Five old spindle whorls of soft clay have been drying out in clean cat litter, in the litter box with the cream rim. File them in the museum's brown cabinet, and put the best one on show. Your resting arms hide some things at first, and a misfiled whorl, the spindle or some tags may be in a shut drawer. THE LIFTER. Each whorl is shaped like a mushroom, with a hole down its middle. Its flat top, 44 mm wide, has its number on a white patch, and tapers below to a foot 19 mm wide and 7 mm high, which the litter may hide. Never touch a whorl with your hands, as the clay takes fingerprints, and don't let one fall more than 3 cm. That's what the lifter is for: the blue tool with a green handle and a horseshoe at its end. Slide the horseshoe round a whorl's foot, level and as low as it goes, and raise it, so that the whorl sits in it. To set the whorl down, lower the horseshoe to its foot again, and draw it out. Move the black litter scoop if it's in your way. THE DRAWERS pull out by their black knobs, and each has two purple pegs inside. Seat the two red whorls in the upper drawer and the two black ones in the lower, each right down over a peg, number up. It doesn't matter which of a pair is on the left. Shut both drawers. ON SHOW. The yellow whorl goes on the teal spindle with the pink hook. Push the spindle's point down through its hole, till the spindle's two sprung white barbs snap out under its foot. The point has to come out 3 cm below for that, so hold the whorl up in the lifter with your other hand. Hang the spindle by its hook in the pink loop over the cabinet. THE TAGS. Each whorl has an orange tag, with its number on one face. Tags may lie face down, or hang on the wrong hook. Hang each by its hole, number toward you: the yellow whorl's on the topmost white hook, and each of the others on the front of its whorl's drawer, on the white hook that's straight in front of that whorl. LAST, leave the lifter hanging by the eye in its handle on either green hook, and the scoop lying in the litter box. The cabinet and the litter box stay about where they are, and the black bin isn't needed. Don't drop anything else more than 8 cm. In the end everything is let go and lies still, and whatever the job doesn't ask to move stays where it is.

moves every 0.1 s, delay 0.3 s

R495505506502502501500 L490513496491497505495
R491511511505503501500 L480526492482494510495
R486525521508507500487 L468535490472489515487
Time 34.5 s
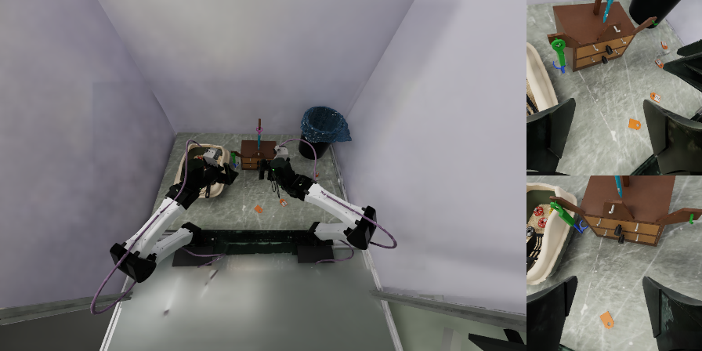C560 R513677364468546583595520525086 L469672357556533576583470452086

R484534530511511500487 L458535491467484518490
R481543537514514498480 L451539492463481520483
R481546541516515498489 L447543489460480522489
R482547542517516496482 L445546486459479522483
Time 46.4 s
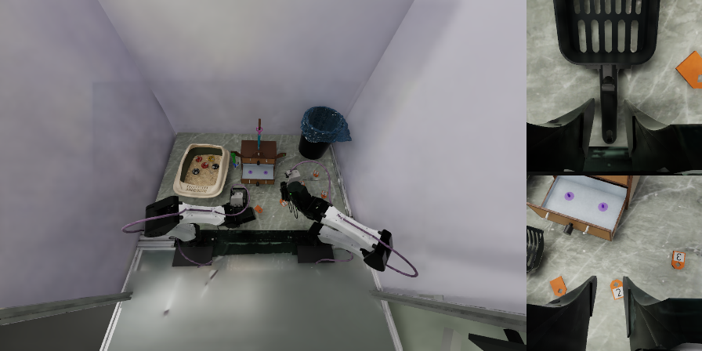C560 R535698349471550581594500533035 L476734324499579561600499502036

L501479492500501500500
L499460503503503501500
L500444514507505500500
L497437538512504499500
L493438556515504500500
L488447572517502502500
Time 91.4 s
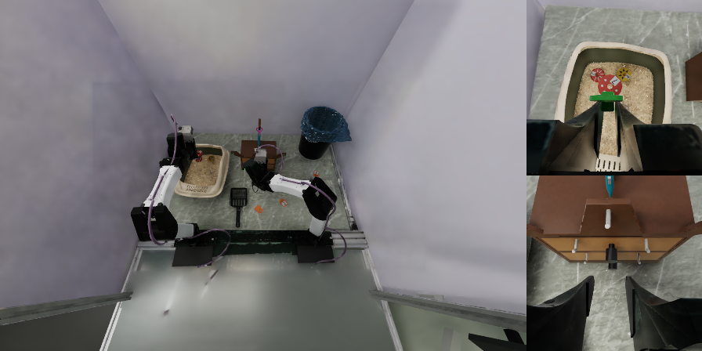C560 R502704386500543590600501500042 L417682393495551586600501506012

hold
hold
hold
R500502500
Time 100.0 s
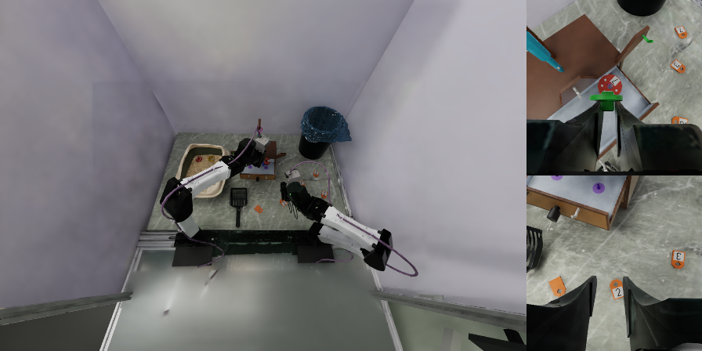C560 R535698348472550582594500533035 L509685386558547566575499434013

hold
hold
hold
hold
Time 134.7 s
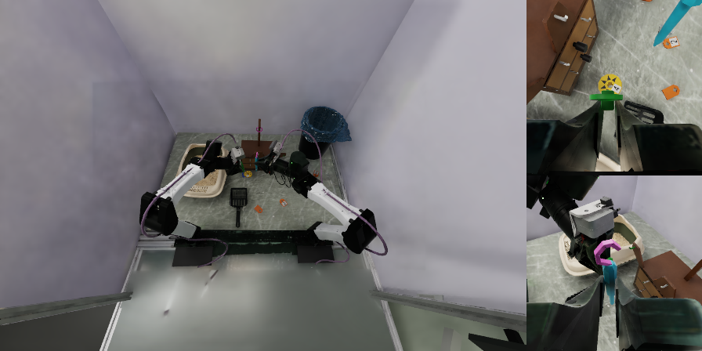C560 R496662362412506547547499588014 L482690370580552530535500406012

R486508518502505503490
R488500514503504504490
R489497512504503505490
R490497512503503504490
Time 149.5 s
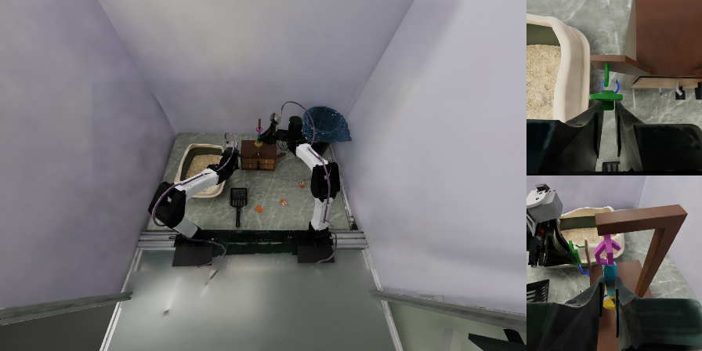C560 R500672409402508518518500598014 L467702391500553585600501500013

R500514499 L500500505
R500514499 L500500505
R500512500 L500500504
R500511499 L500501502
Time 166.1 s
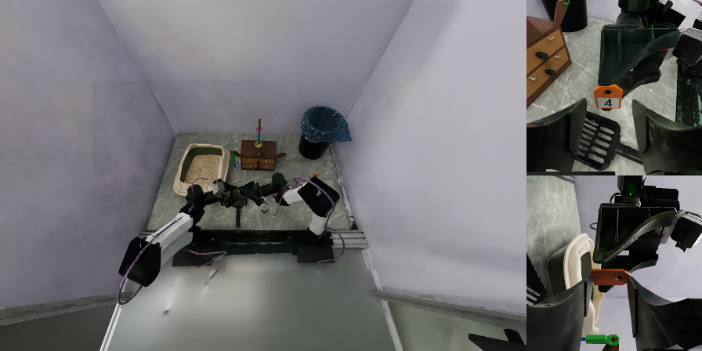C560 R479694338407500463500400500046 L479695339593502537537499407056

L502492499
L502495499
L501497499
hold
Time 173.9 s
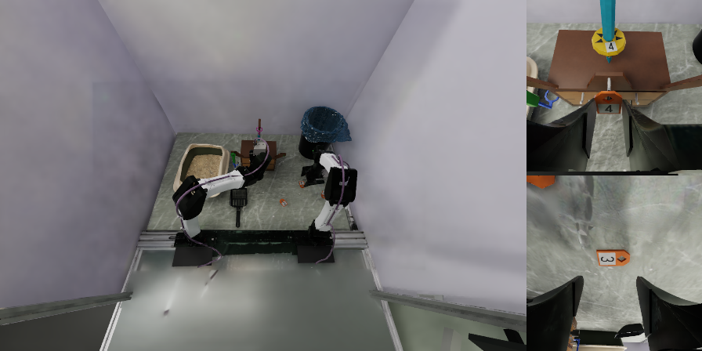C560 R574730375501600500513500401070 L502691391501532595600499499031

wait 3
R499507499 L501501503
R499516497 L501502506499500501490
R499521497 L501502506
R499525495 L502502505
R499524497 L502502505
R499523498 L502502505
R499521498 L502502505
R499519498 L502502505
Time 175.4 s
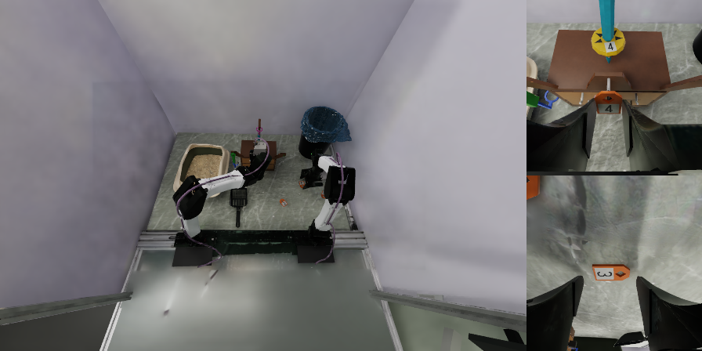C560 R574737375501600501513501401070 L502691392501532595600500499031

R499509494 L501501505
R499509494 L502500503
R499508495 L501499502
R499505498 L501499502
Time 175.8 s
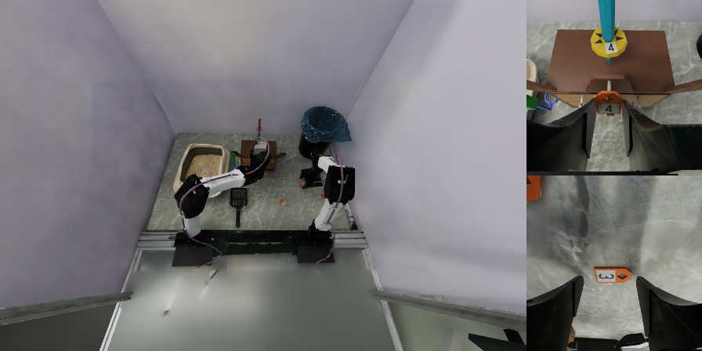C560 R574738375501600502513501401070 L502692394501533594600501499031

R500503499 L501499502
R500503499 L501499502
R500503499
R499503499
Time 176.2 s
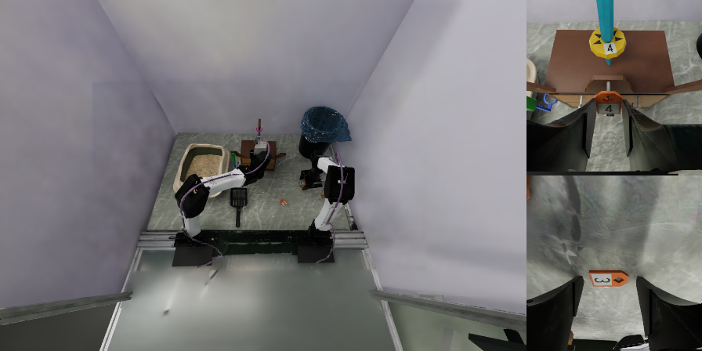C560 R574739374501600501513500401070 L502692394501534594600501499031

R500503499
R500503499
R500503499
R500503499
R500503499
R499503499
R499503499
R499503499500500500465 L500501502
R500503499500500500465 L500501505501500498490
R500503500500500500475 L501502507504500498490
R500503500500500500490 L501501508507500497490
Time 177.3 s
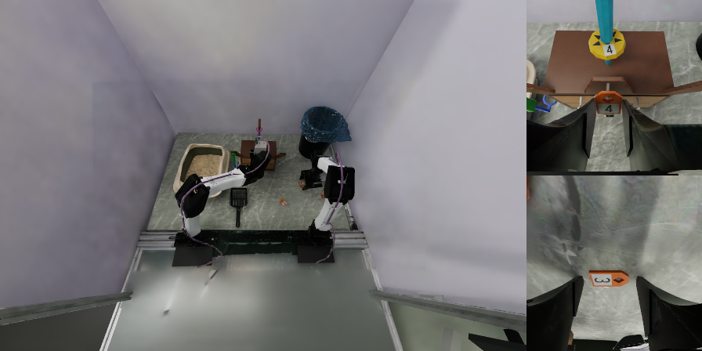C560 R574739374501600500513500401061 L502692394501534594600501499031

R500503501500500500490 L501504506508500499490
R500503501500500500490 L501505504510500499490
R500503501 L501504501508500500490
R500503500 L499503499505500500490
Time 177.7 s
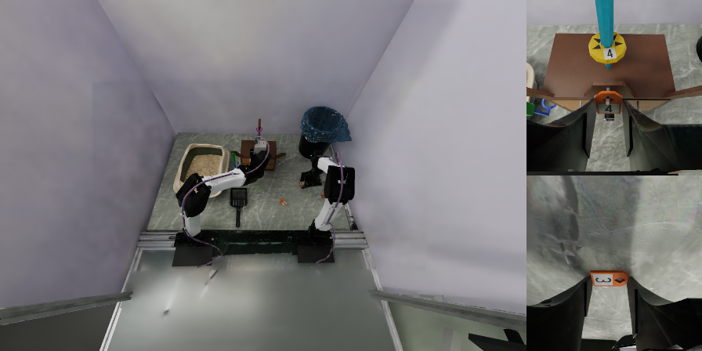C560 R573739374500600500513500401046 L502693396502531595600500498031

R500492501 L498502498503499500490
R500481500 L498503497
R495470496502491498490 L498503497502499500515
R490459494505482495490 L498503496501499500515
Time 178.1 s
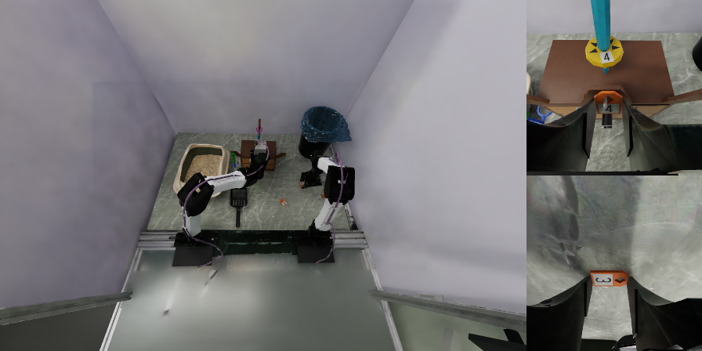C560 R573739374500600500513500401046 L503694397503525597600500497031

R482456490508468491490 L498503496501499500513
R475457488512458487490 L498503497
R472465484513452484490 L498502497
R474474480512450481490
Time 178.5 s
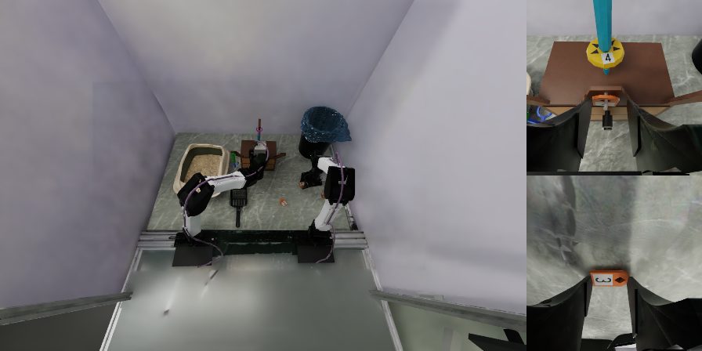C560 R572735372503600502523501403046 L502694398502523597600499498044

R478478485512451479490 L500500487
R479477493514451479490 L500498476
R478476499515451477490 L496498465497503500500
R478476501516451476490 L492491459496505498500
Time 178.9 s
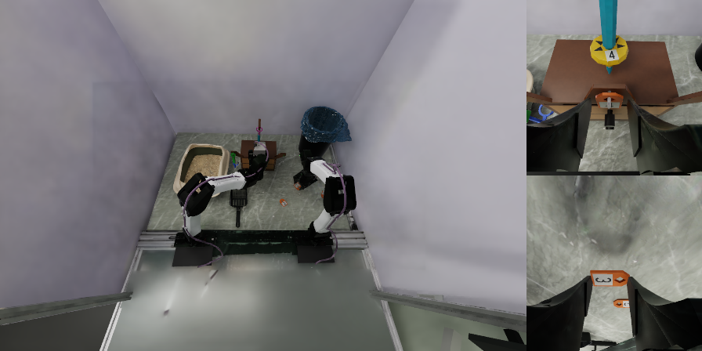C560 R562729365512598514566503425046 L501695397501523597600500499044

R476476505516451475490 L467488465492508497500
R476476507517452474490 L446492473488509497500
R475476511518454473490 L431500476484511498500
R473475514519454472490 L422504481483511499500
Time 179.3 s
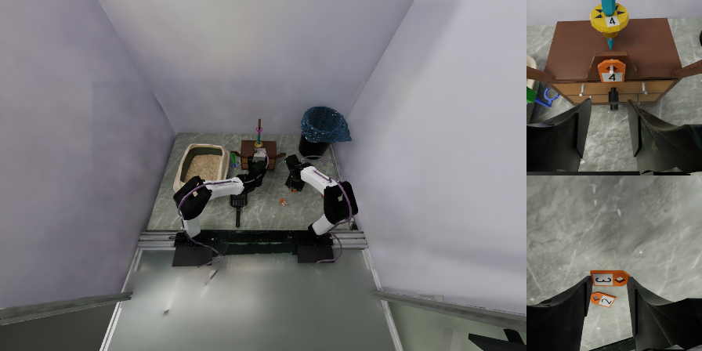C560 R553726362519593532594492466046 L499696386504527596600503495044

R470474519520455471490 L430509481483511501500
R467472524521456471490 L442512478483512503500
R463472528522458469490 L464514480485513503500
R461475530523459468490 L477516482486512503500
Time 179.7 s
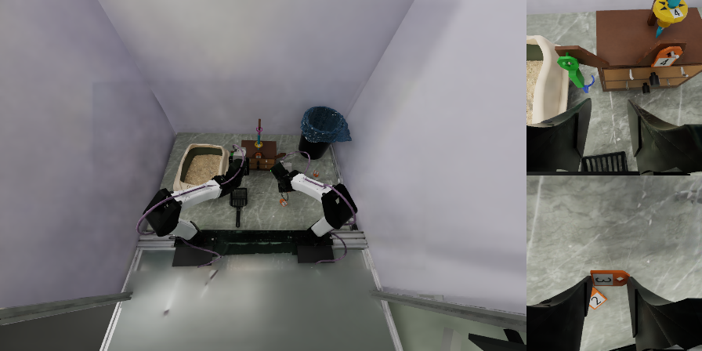C560 R543725361520583552595470511046 L472693381508537593600499492044

R459477533524461465490 L492515485489511502500
R457475535526462465490 L500512488492509501500
R454472540527465464490 L503508491494506501500
R452470542528467464490 L502504493496504500500
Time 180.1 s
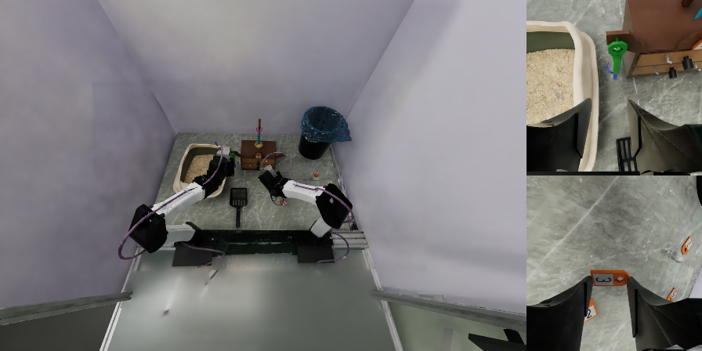C560 R532723366514568572570441541046 L461695378512546588599500486044

R455477542526472466490 L501502495497503500500
R459484541524477468490 L501501496498503499500
R468485540520484477490 L501500497
R475482539516489486490 L500498498
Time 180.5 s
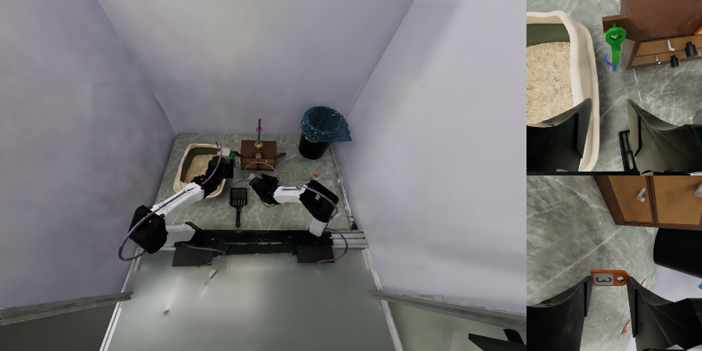C560 R521724376506549587526415546046 L461697377515549586598501483044

R480474535513494496490
R483470534512497503490
R484471526510499506490
R485476518508498506490
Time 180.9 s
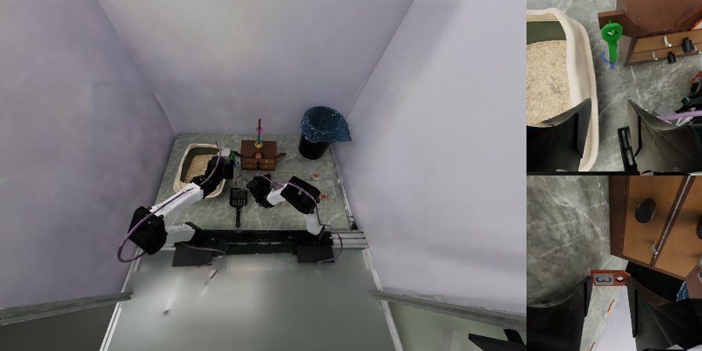C560 R516729383504540591496409540046 L462697376517550585598500480044

R485479512506498506490
R486480510505498506490
R486481510505498506490
R486481509505498506490
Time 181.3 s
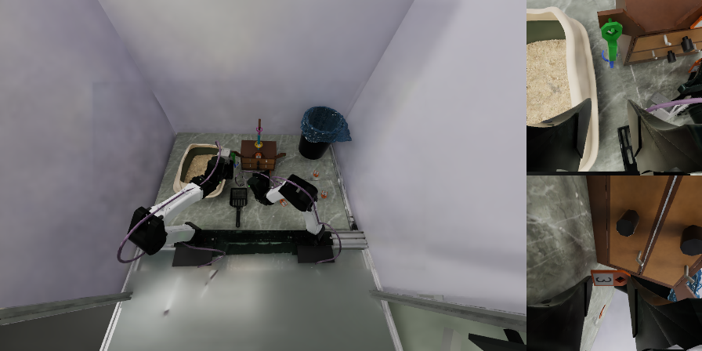C560 R516727388504536593496407536046 L462697376517550585598500480044

R488483509504499506490
R492487506503499504490
R496493503
R499496500
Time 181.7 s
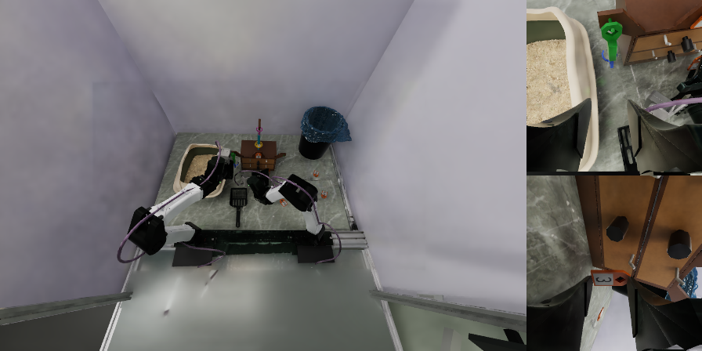C560 R513724389502533594499406533046 L462697376517550585598500480044

R500497500
R501497500
R501497500
R501497500
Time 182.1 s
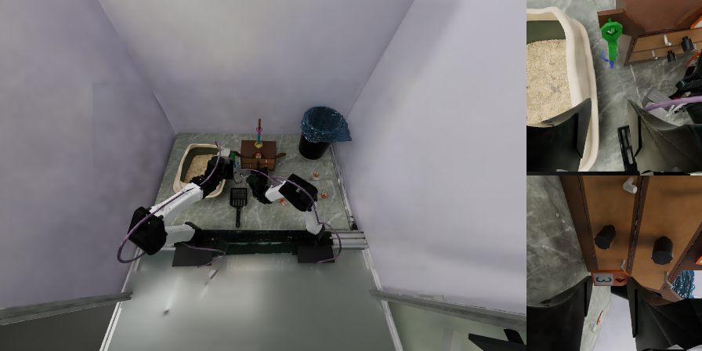C560 R512723390501532595500405532046 L462697376517550585598500480044

R501498500
R500498499
R500498499
R500498500
R500498499
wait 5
R500501501
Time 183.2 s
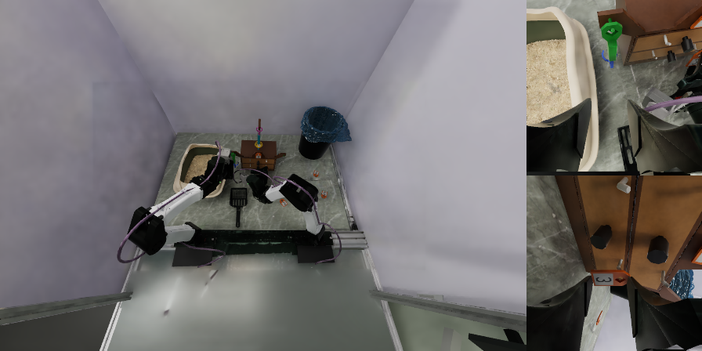C560 R512722390501532595500405532046 L462697376517550585598500480044

R499500504500501498490
R499500504
R499500503
R501502502
R502504501
R502504501
R502504501
R502504503
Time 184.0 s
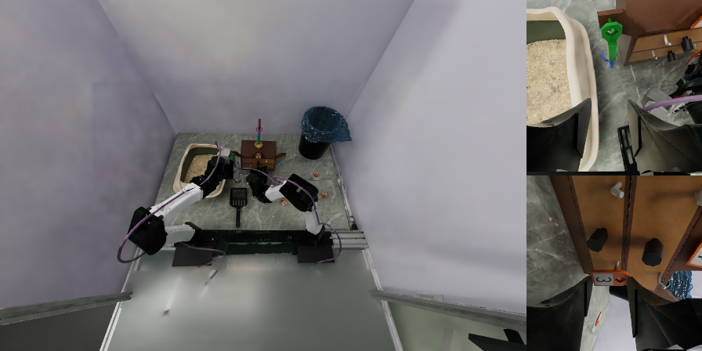C560 R511721391500531595501405531046 L462697376517550585598500480044

R502506504
R502507506
R502509506
R502510504
R501511502
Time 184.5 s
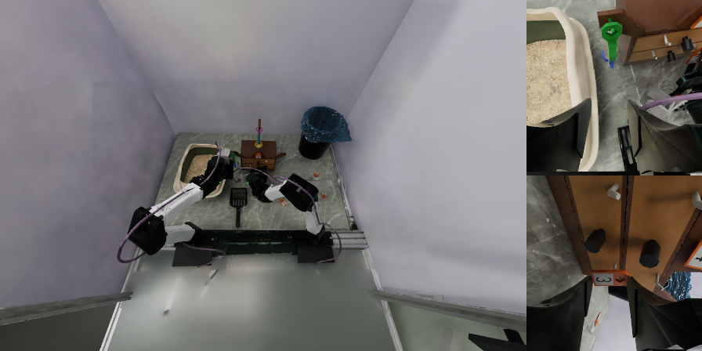C560 R511720392501531595501405531046 L462697376517550585598499480044

R501511501
R501511501
R501511501
R501510501
R501510501
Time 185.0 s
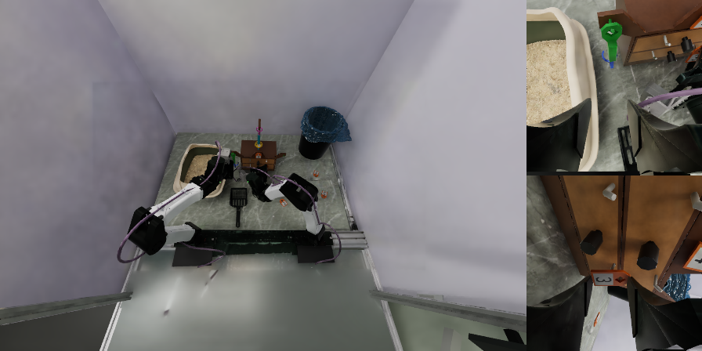C560 R511720392502531595500405531046 L462697376517550585598499480044

R501510501
R501510501
R501510501
R501510501
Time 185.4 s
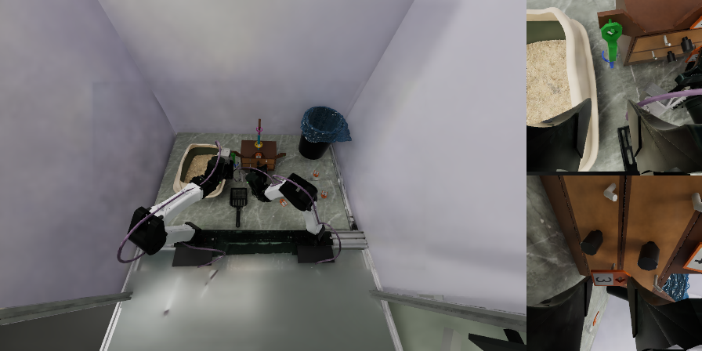C560 R511720392502530595500405530046 L462697376517550585598499480044

R501510501
R501510501
R501510501
R501510501
R500509497
R499507493497498500490
R499507493497498500490
R500507493497498500490
R500507493497498500490
R500507493497498500490
R500507493497498500490
R500507493497498500490
R500507494497498500490
R499504495
R498498497
R497495499
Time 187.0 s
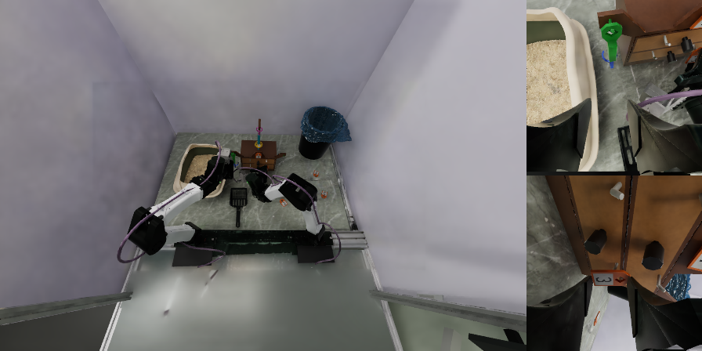C560 R512722391502532595498405533046 L462697376517550585598499480044

R499494500
R499494500
R499494500
R499494500
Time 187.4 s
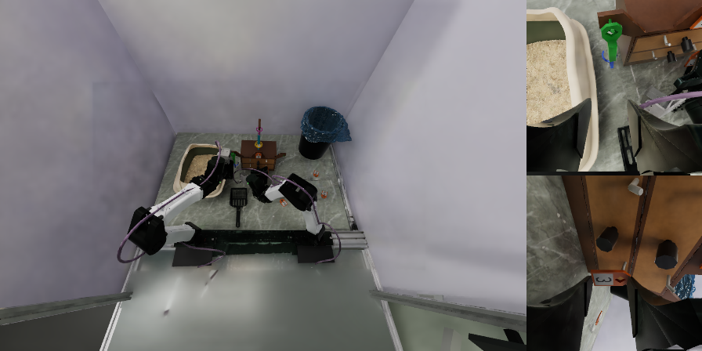C560 R512724391502534594498406534046 L462697376517550585598499480044

R499494500
R499494500
R499496500
hold
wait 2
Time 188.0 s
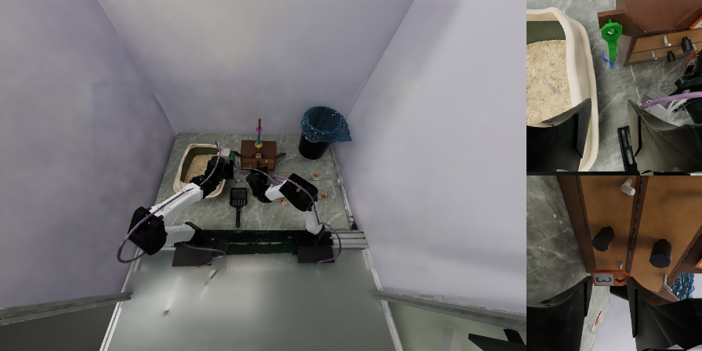C560 R512722391501533594499406533046 L462697376517550585598499480044

hold
R502501503
R503502505501502499490
R502503507
R502504508
R501504507
R501505507
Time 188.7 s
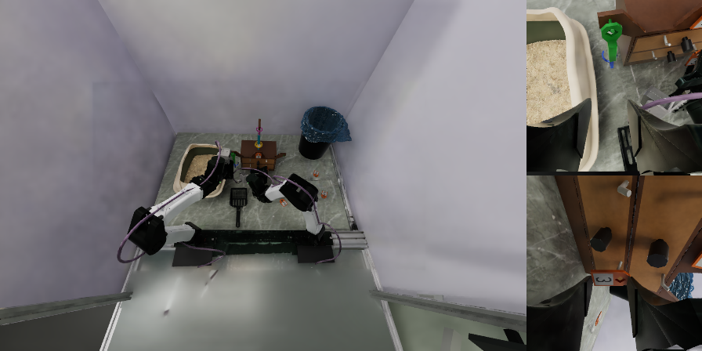C560 R512722391501533594500405533046 L462697376517550585598499480044

R501505507
R501505507
R501505507
R501505507
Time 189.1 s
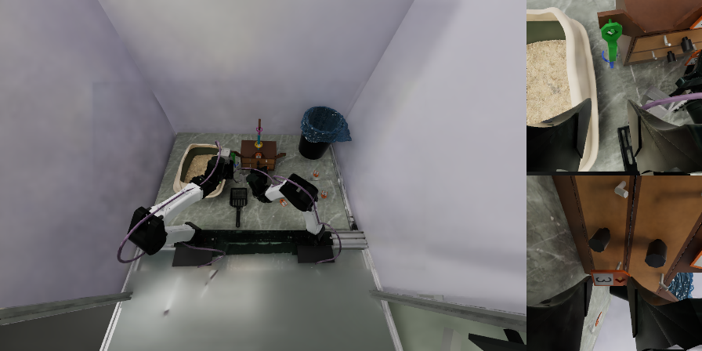C560 R511722391501532595500405532046 L462697376517550585598499480044

R502505506
R503504504
R502502503
hold
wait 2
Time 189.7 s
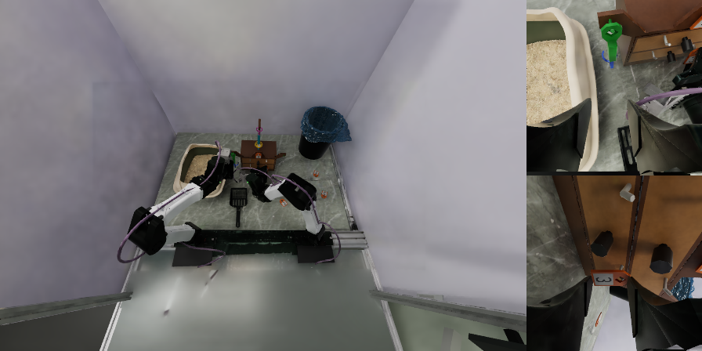C560 R512723393502532595499405532046 L462697376517550585598499480044

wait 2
R500502501
R500503503
R500505505500500501490
R500505506
R500503505
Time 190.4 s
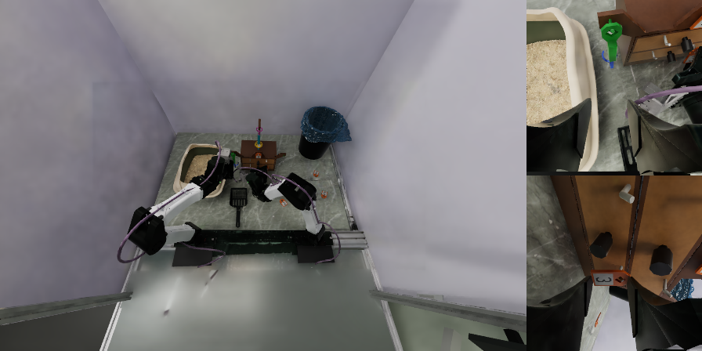C560 R512723393502532595499405532046 L462697376517550585598499480044

R498501503
R497501501
R497501500
R497501500499498501514
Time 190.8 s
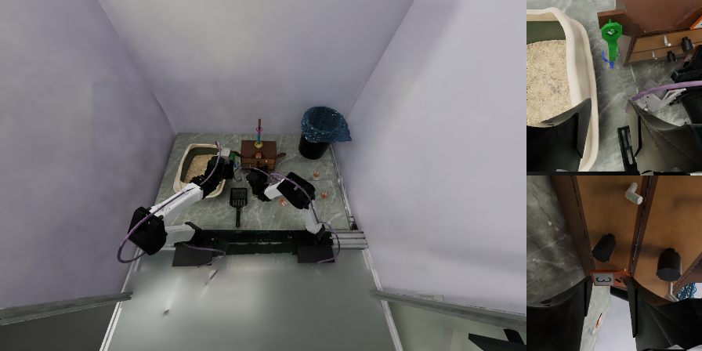C560 R512724394504532595500405532046 L462697376517550585598499480044

R497501500499498501512
R497501500499498501510
R498501500
R498501500
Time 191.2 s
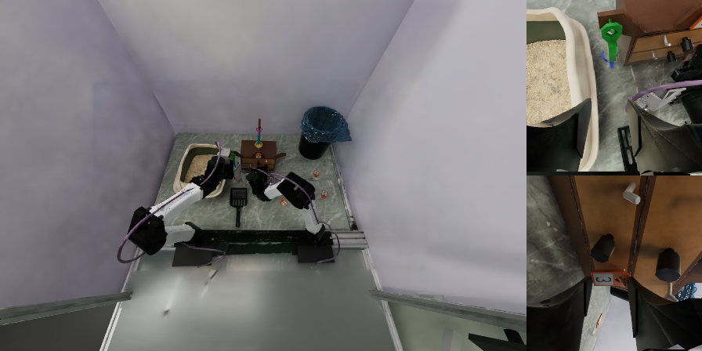C560 R512724395503532595500405532057 L462697376517550585598499480044

hold
R500501487499499499500
R500502474498500499500
R507510456490501500500
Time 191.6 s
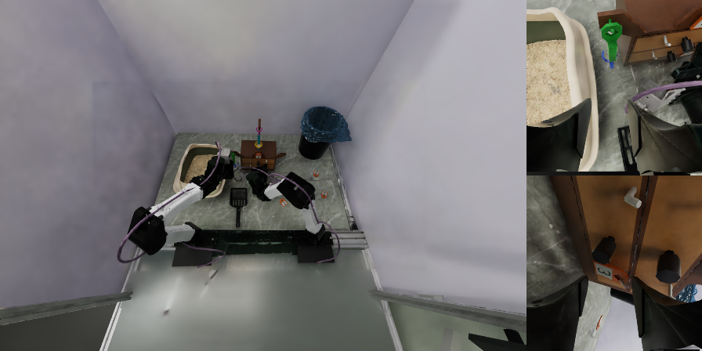C560 R512724395502532595500405532058 L462697376517550585598499480044

R515515442483502501500
R529511434472506508500
R541513431462510513500
R546513432455515517500
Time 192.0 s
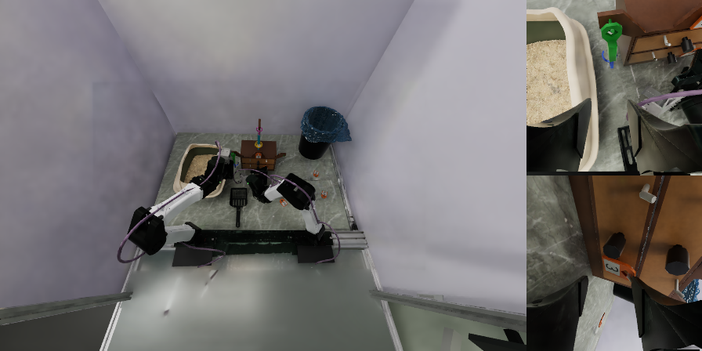C560 R512726388501537593500407537058 L462697376517550585598499480044

R548514433452520519500
R548519434450525517500
R543519435449528516500
R539516436451531514500
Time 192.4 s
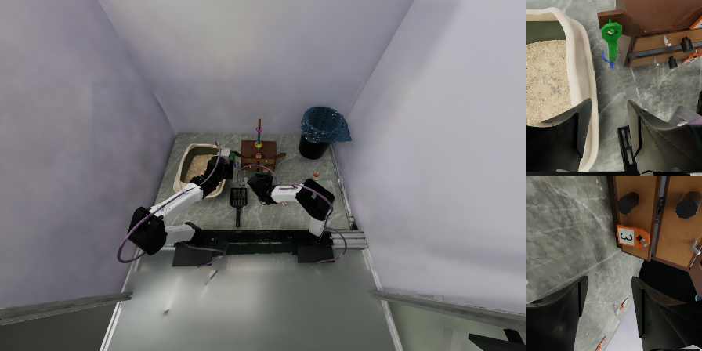C560 R520724372497564577520425563058 L462697376517550585598499480044

R536511437452533513500
R534507440456535511500
R531504443458535509500
R525504448465530506500
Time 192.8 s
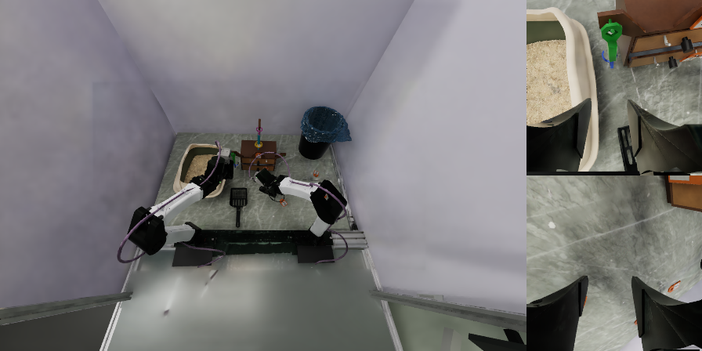C560 R530728361501590543549462578058 L462697376517550585598499480044

R519504453469524504500
R512504462478515501500
R508502472484508499500
R505500480490504498500
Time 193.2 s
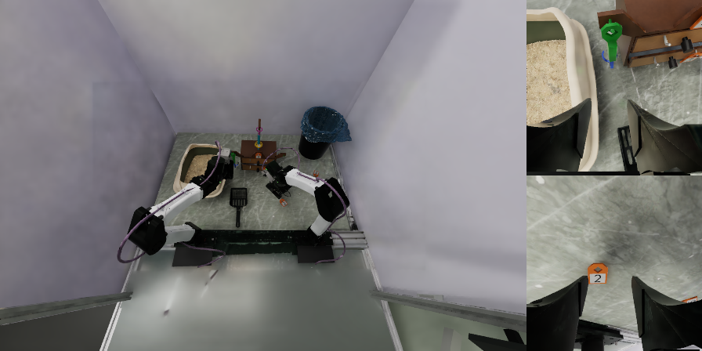C560 R538729351499599514574492566058 L462697376517550585598499480044

R505499484492503498500
R505499486493502497500
R505499487494502497500
R506500489495501497500
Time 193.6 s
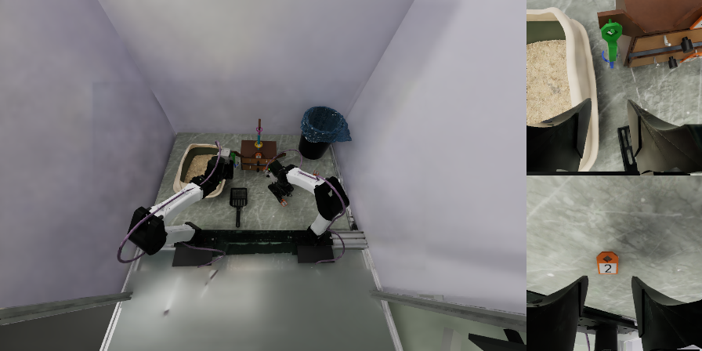C560 R538730347497600506578499562058 L462697376517550585598499480044

R505500491496501498500
R503500494
R502500497
hold
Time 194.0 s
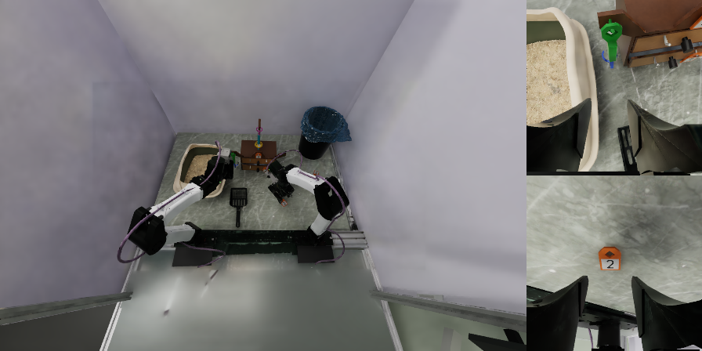C560 R539729345499600502579500561058 L462697376517550585598499480044

hold
hold
hold
R498509500
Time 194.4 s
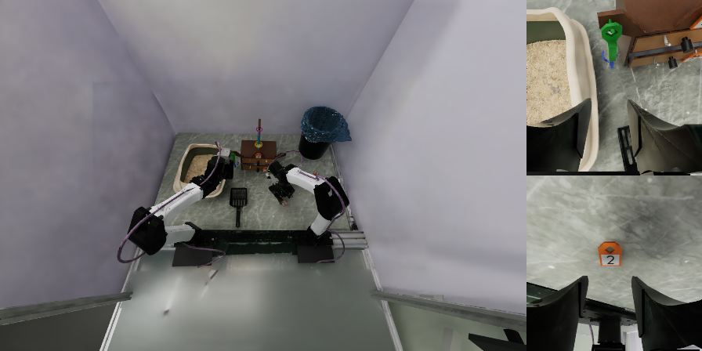C560 R540729344500600500579500561058 L462697376517550585598499480044

R497517499501499500500
R497522498
R498524497
R498521498
R497518500
R497516500
R497515499
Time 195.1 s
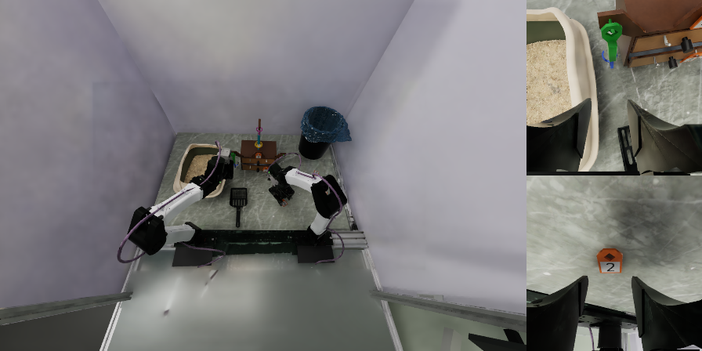C560 R540735344501600499580500561058 L462697376517550585598499480044

R498512499
R498509498
R498506498
R498505497
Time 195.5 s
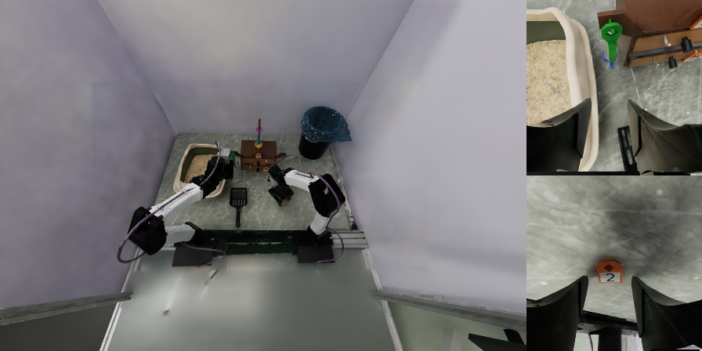C560 R540738344501600500580500561058 L462697376517550585598499480044

R499505496
R500505496
R499504497
R499503498
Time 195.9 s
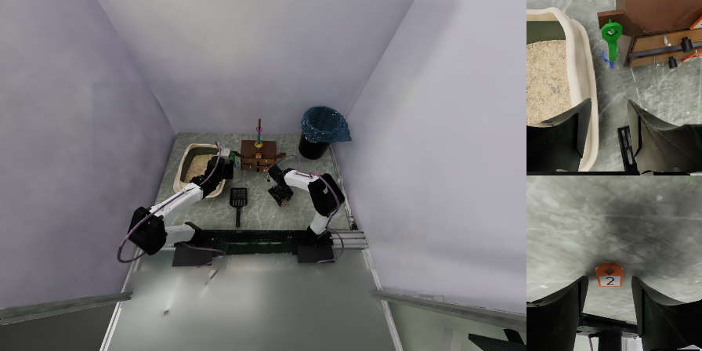C560 R539738344500600500580500560058 L462697376517550585598499480044

R499503498
R499503498
R499503498
R499502498
R499502498
R499503498
R499503498
R499502498
R499502498
R499503498500499500463 L491500503500499500500
R499503498500499500463 L483500506500497500500
R499503498500499500474 L469500510500495501500
